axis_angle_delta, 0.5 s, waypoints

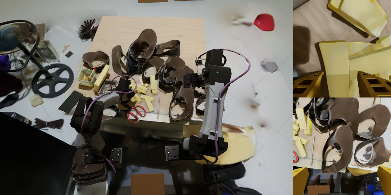R 276 -275 297, 46 1 -89, -2 -100 -2, 93. L 367 81 24, 46 -19 -87, 56 -70 45, 42. Camera -145 -29 963, 47 0 -88, -4 -100 -2

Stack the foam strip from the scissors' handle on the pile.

right position: 0.0 0.0 0.0; rotation: 0.36 -0.48 0.80 0.1
left position: 0.1 0.0 0.2; rotation: 0.27 -0.95 -0.17 0.2; gripper: 4.2
